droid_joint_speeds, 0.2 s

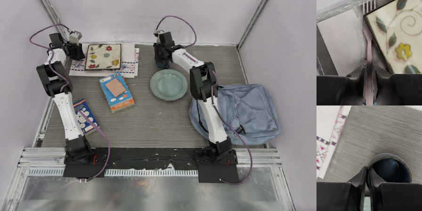R joints 25 142 122 -20 -4 8, 577 -22 60, 66 38 -65, 38 -91 -15, 7. L joints 20 152 130 -22 32 29, 629 450 19, 74 -30 -60, -38 -92 -1, 10. Camera -184 -14 863, 47 -2 -88, 0 -100 2

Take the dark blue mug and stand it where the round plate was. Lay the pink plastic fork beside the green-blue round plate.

[0.00, 0.03, 0.63, -0.59, 0.01, 0.01, 1.00, -0.09, -0.38, -0.72, 0.61, -0.60, -0.63, 1.00]
